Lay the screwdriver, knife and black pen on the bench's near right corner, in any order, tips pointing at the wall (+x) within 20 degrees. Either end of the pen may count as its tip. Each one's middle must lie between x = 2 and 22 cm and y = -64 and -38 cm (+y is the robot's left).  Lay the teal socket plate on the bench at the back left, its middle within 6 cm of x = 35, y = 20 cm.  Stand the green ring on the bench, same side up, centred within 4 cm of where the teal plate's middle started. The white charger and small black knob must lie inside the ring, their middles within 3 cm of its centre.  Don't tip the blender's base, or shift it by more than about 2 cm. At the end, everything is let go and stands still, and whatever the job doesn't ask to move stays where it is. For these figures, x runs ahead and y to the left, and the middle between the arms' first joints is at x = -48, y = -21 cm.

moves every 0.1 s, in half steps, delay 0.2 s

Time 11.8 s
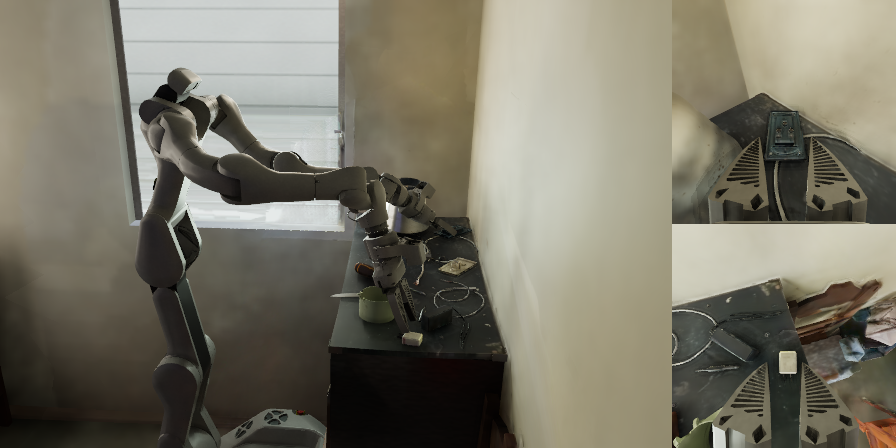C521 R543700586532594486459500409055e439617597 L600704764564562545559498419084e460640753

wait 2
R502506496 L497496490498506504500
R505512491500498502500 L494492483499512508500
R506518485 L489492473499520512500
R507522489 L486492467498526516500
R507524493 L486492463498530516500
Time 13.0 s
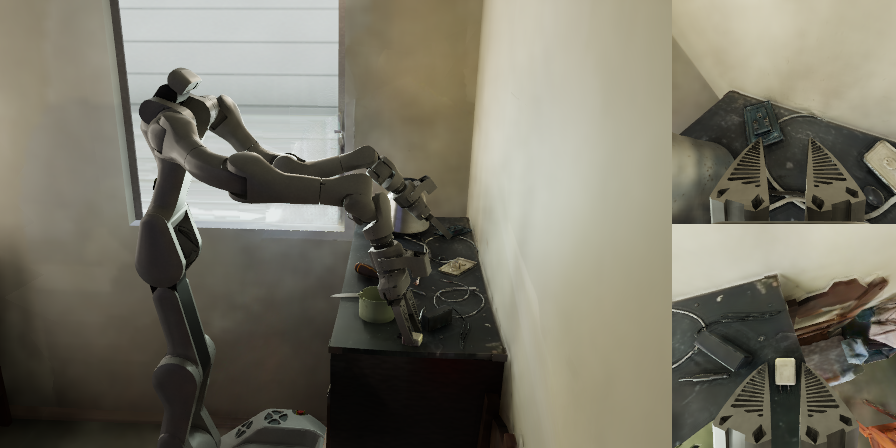C521 R546707583532594487460501409055e443618602 L594701747564575516521503402070e460640761

R498504498498500500465 L492496465499534506484
R498502498498500500465 L494496466498536504489
R498502498498500500484 L494498468498536504484e512468557
R498502496500500502487 L497498472498534502490
R498502498500500502487 L497498476498532498491
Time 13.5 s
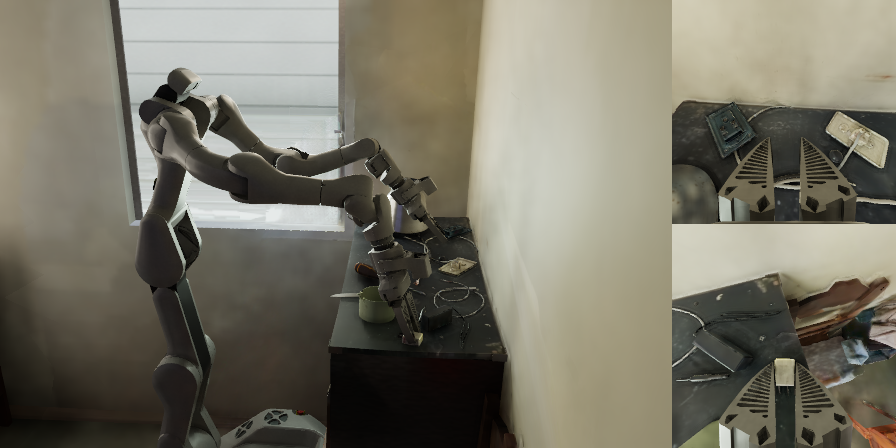C521 R546707584532594486460500408034e443618602 L592701734562578495490501400045e462636770

R496502498498500500487e497494494 L499496472498534496500
R496494500e495492491 L500496468497534494500
R498486498 L503494472497532492500
R500488498 L503494490497518494500
R500480500 L506494499500510496500
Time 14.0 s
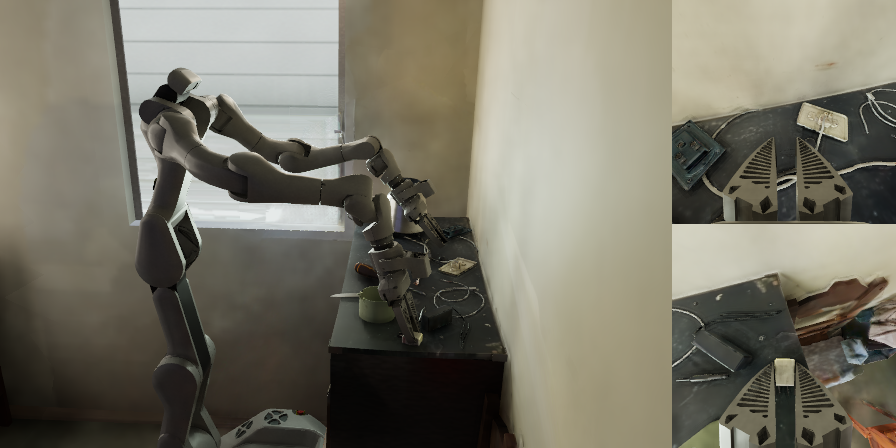C521 R546707583532594486459500409034e443617601 L589702722558577473459499409036e463630779

R500472500 L503496490500512496500e504484514
R502470500 L503496490500512496500
R502472502 L506492497498508496500
R502476502 L504494496498506496500
R502482502 L504496498500506498500
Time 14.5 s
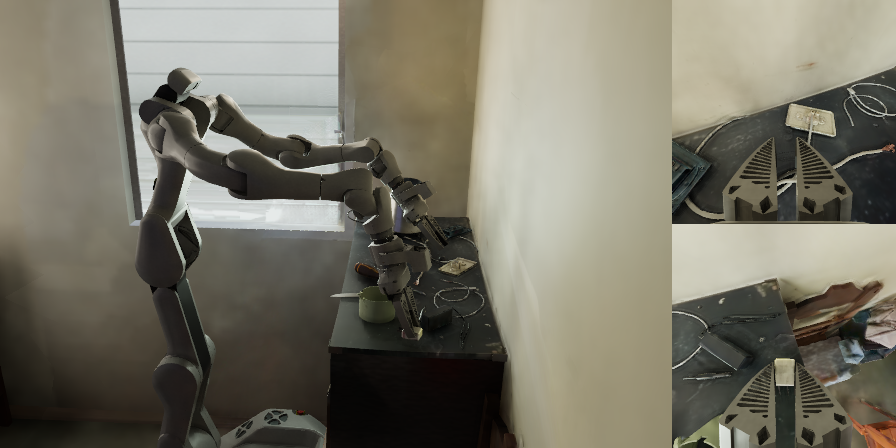C521 R546702583531594485459499409034e443616600 L588702720557575467450499413036e464627783

R502488502 L502498496500506498500
R502492502 L504494496500506496500
R502494502 L501496494500508496500
R502494502 L501498492500508496500
R502496502e502488498
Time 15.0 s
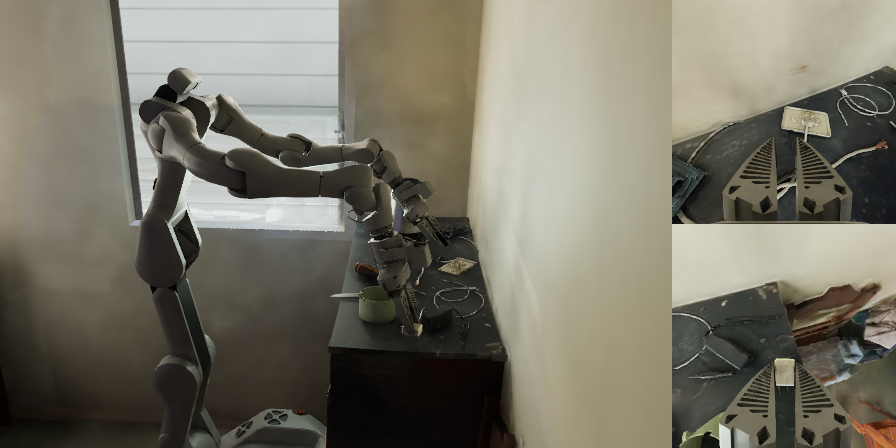C521 R546700583531594485460499409034e443615600 L588702717556573462444499417036e464626784

Re502488498 L502498504
R506496497 L503500506
L502500504
hold
hold
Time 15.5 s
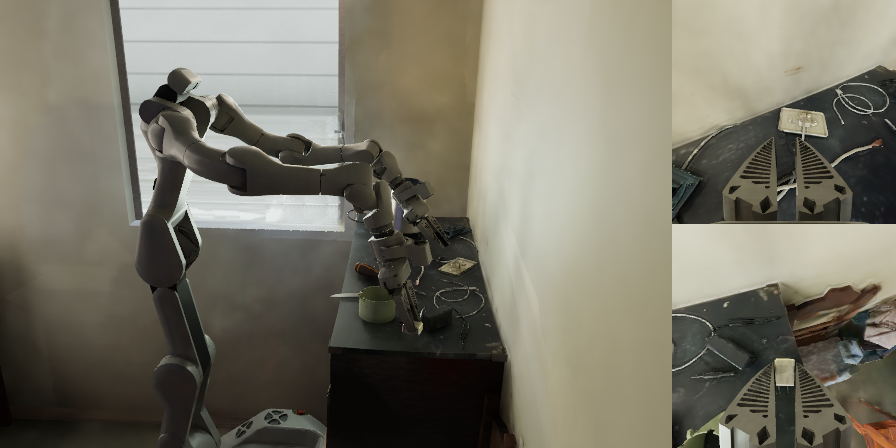C521 R546699583532594486460500408034e443614599 L588701716557573461443500418036e464626784

hold
hold
hold
hold
L500498502498494502500
